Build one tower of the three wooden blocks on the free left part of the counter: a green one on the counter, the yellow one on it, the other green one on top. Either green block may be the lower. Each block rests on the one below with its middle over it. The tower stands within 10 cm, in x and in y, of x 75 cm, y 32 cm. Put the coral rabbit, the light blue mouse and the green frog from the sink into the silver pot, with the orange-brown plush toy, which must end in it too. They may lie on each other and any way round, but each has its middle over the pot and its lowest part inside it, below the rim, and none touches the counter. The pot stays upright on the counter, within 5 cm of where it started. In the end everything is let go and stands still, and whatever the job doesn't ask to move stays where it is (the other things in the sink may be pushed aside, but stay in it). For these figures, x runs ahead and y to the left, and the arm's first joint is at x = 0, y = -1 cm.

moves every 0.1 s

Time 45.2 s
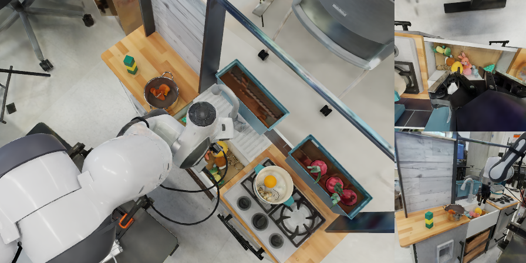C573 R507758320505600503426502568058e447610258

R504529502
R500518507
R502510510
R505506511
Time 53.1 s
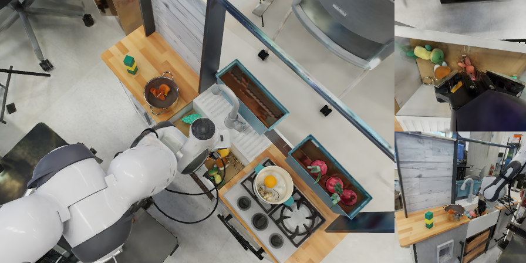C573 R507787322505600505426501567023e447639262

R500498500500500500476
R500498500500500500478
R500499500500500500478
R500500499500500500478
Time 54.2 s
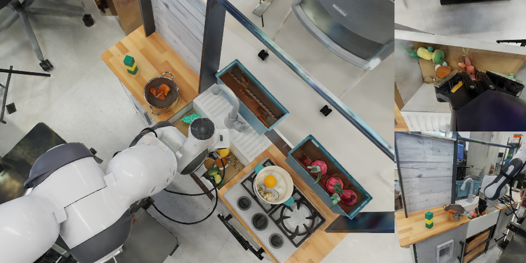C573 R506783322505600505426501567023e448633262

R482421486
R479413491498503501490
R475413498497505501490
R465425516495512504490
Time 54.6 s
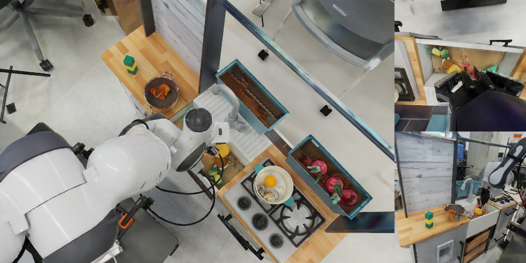C573 R504760321506600505429501570023e446612261

R456439533494518506490
R449457552492524508490
R447470565492528508490
R448478569491530508490
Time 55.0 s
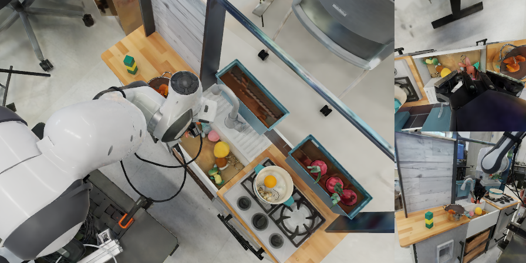C573 R488745335498600498448501585023e437600268

R452481569491531507490
R460484564491529507490
R466487560492526506490
R475496553493522505490
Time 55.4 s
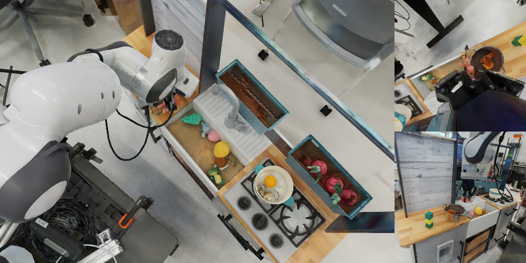C573 R472737353489599491475506597023e428601277

R480505548494520504490
R488514534496514503490
R493520523498509502490
R499519514499505501490
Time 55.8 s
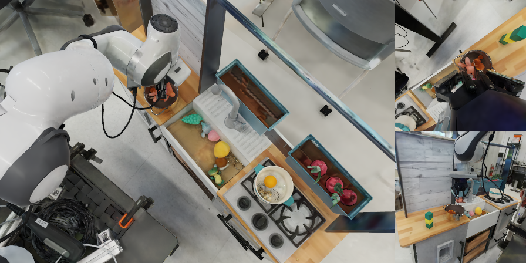C573 R466738361485598489488509599023e426605281

R503514510
R504509510
R504506511
R503505511
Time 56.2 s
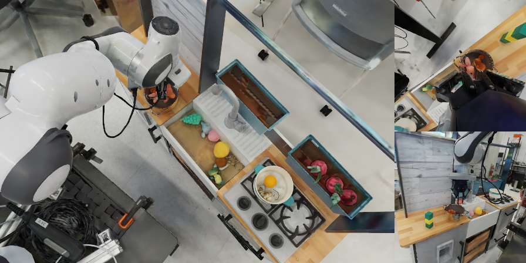C573 R466740361485598489490509599023e426607282

R503506510
R503505509
R504502509
R505499508
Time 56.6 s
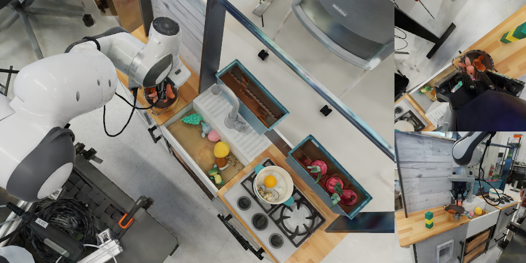C573 R466742362484598489490510599023e426610283

R505496506
R504496503
R502497500
hold
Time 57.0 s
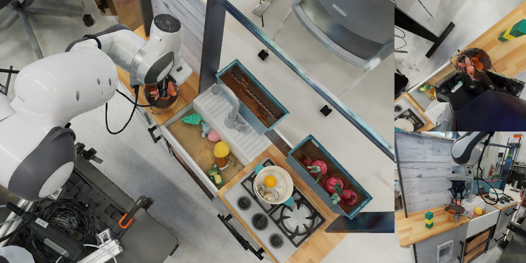C573 R467741363485598489490509599023e425611283

R499500498
R499500498
R499500498
R499500498
R499500498
R499500498
R499500498
R499500498
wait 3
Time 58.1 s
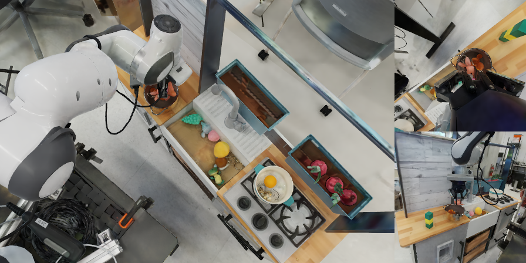C573 R467741363484598489490510599023e426611283

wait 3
R502509504500499502490
R503519507500499503490
R503526507500499503490
R503530508500500503490
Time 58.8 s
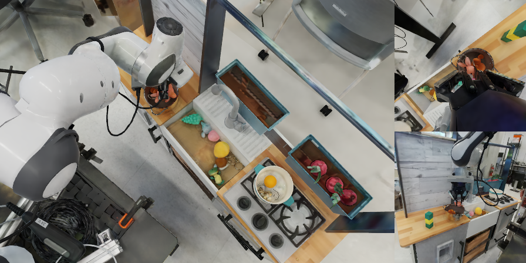C573 R467745362483598488489510599023e426613283

R503531508
R503529509
R503528509
R503527509
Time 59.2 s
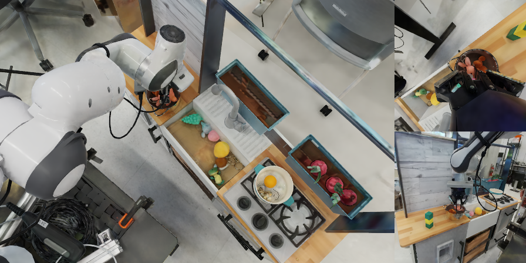C573 R467752362482598488489510599023e427620284

R501522506
R500517504
R500511505
R502507507
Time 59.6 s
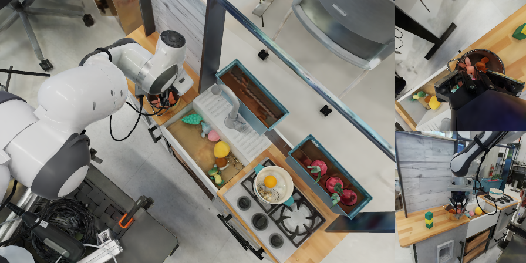C573 R466756361481597487489511599023e427623285

R503505508502500500522
R503504508502500500522
R503504508502500500522
R503504508502500500513
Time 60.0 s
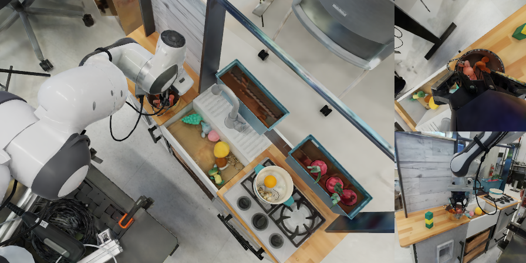C573 R466756361481597487489511599043e427624285

R503505507
R501505506
R500504504
R500502502
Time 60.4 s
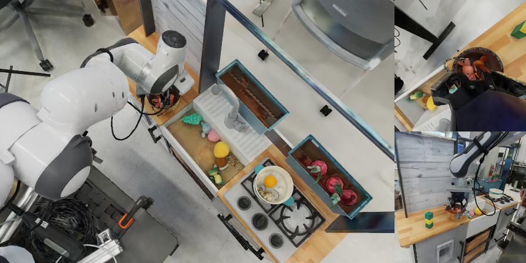C573 R467758363481597488489510599045e427626285

hold
hold
hold
hold
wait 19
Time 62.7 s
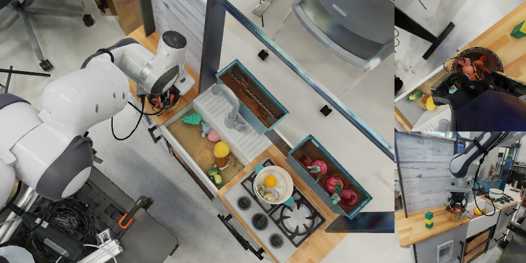C573 R467758363481597489489509599045e427626285

hold
hold
hold
hold
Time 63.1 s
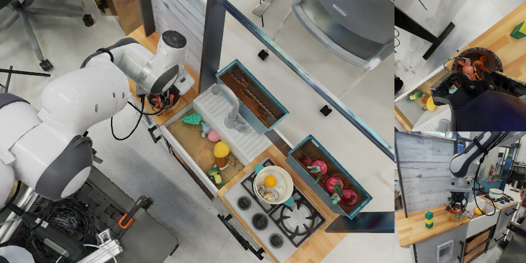C573 R467757363481597489489509599045e427625284

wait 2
R498484495
R495468491
R493443487
R492424485
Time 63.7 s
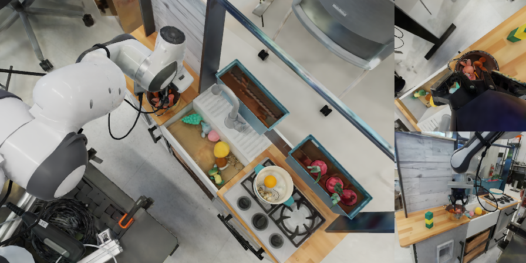C573 R466749362481597488488510599045e427617283

R493415487
R492413489
R492416490
R492420493
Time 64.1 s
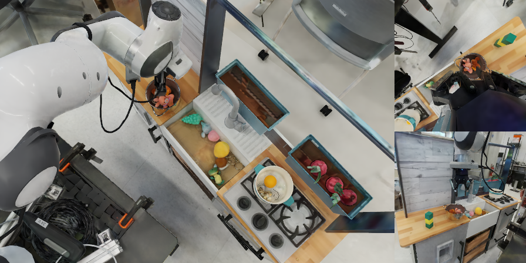C573 R466724360483598488487509599045e424598278

R502436485500497502515
R512450478501491503515
R532493471503482504512
R549530467504475505500
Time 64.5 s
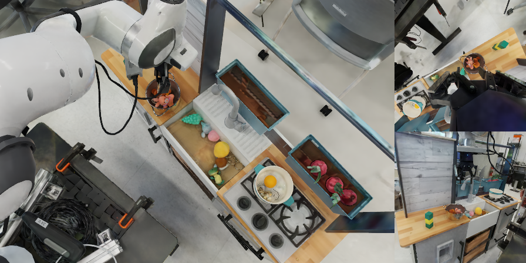C573 R471709354483598488475508597060e424589273

R557555459505470505500
R559567456505468504500
R560570459507467503500
R560567462507467502500
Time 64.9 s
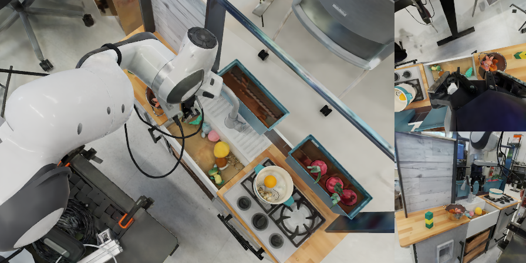C573 R487726335481597485445503584060e434596268

R561564463508467502500
R562563464508467502500
R563563463508467502500
R564564462508467501500
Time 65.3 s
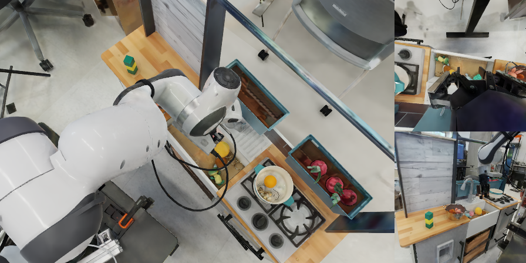C573 R502742319482597484420496560060e443607263

R559561465508470501500
R553558467508473501500
R543551475507478500500
R535545481506482499500
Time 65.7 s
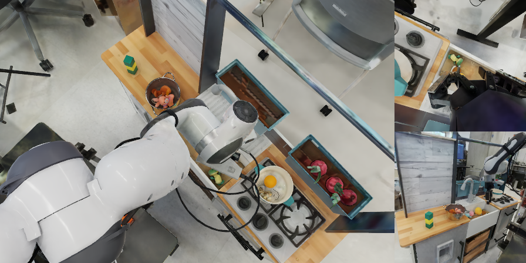C573 R513756304483597484407490536060e449619257

R521533490505488498500
R510523495504493498500
R507514502503496498500
R507509505502498498500
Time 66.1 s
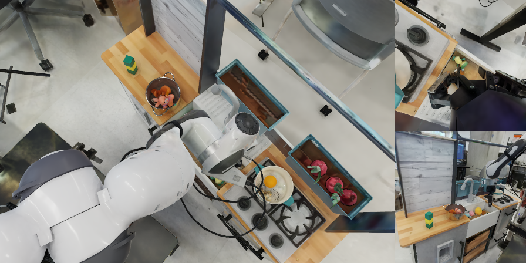C573 R515762301484597485405488528060e451623255

R507507506502499497500
R508507505502500497500
R508507504502500497500
R507507504
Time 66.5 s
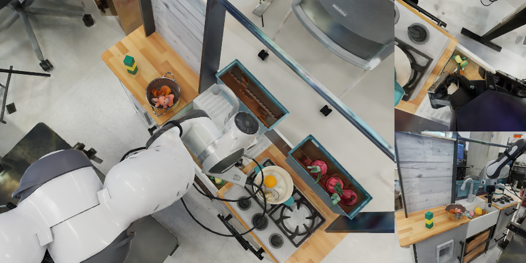C573 R515762301485598486404489527060e451623255

R505507503
R504506502
R503505502
R503502501
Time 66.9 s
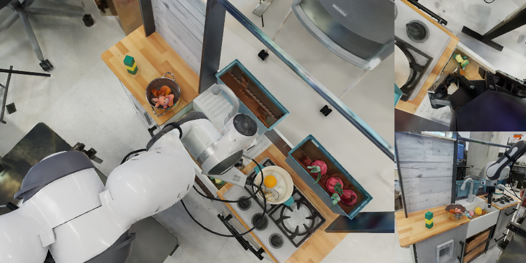C573 R516764302486598487404490527060e451624255

R503500502
R503499502
R502499502
hold
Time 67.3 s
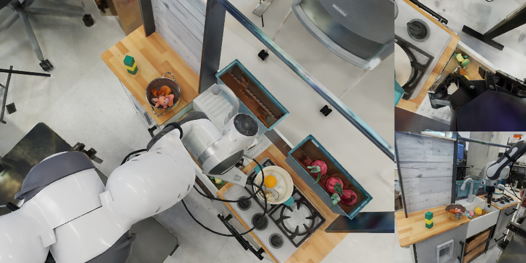C573 R517763302486598487404490527060e451625255

hold
hold
hold
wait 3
R502513500499500501500
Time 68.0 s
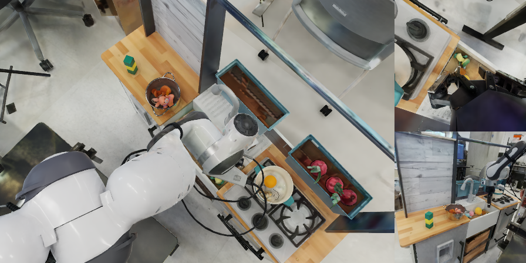C573 R517764302486598487404490528060e451626255

R505526502
R504537501499500502500
R503543501
R500537499499499502500
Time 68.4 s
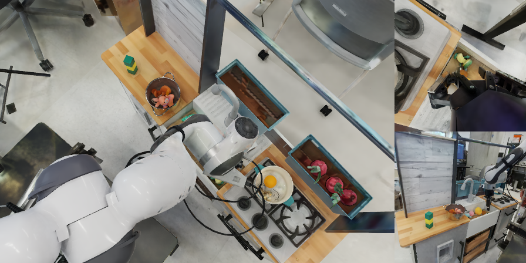C573 R517773302485598486405489529060e451634255

R499528498
R500520499
R501515499
R502514499
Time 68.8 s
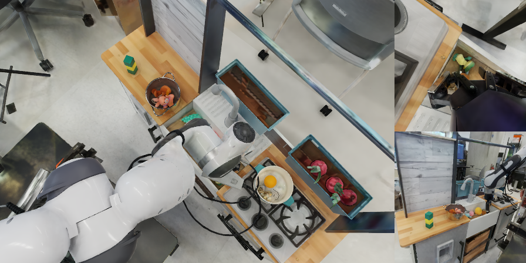C573 R516780301484598486405488530060e450642256

R502515499
R499514498
R497512496
R498507497
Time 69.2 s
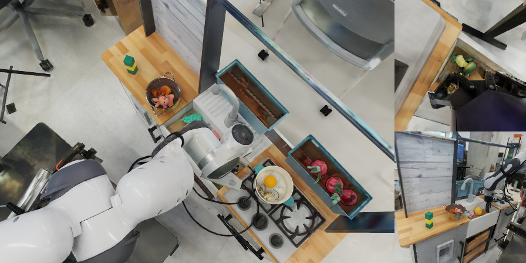C573 R514784301483598486405488530060e450646256

R500503498
R503500499501497499500
R503500499501497499500
R503500499501497499500
R503500499501497499500
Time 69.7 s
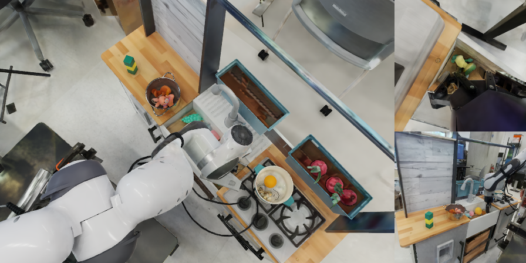C573 R514784300483598486405488529060e450646256

R503500499
R502500500
hold
hold
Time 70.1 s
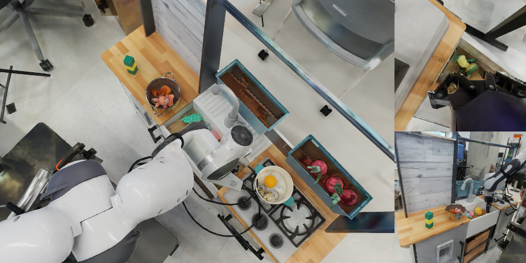C573 R515784300484598486404489527060e450646256

R498499501
R498499501
R498499500
R498499500
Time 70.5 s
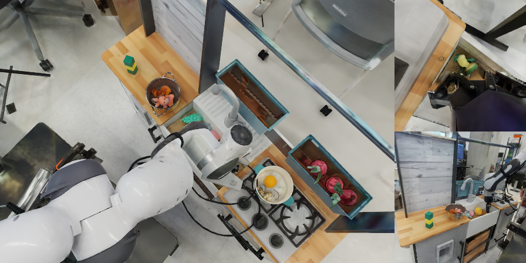C573 R515785300485598486404489527060e449646256

R498499500
hold
hold
hold
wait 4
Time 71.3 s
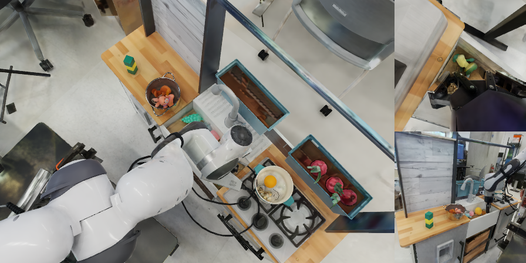C573 R515785301484598486405488527060e449646256

hold
hold
hold
hold
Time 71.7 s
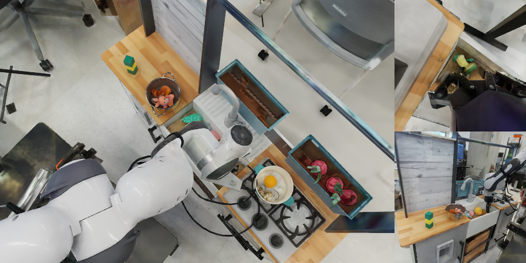C573 R515784300484598486405488527060e450645256

hold
hold
R500501500500500500460
R500501500500500500460
R500501500500500500460
